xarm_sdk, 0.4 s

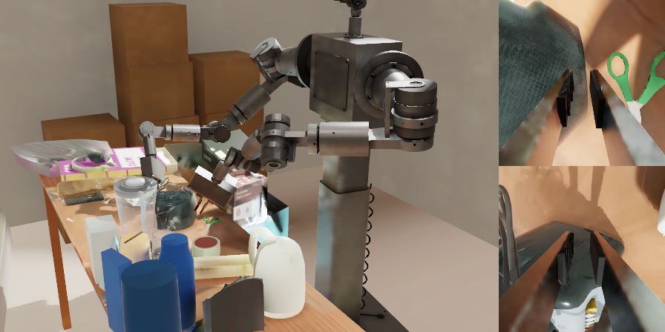R 616 -268 56, 2 53 -85, -42 -76 -49, 17. L 477 -148 53, 28 -46 -84, -75 44 -49, 16. Camera 941 1677 911, -32 -88 -34, -94 34 0
right.set_servo_cartesian([616.3, -268.1, 56.0, -150.0, 12.2, -22.0])
right.set_gripper_position(147)
left.set_servo_cartesian([477.4, -147.5, 52.7, -149.9, -12.8, -127.6])
left.set_gripper_position(138)

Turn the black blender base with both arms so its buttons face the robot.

right.set_servo_cartesian([604.3, -271.7, 56.7, -151.5, 15.1, -28.3])
right.set_gripper_position(144)
left.set_servo_cartesian([491.8, -128.4, 54.4, -149.6, -7.5, -133.5])
left.set_gripper_position(148)
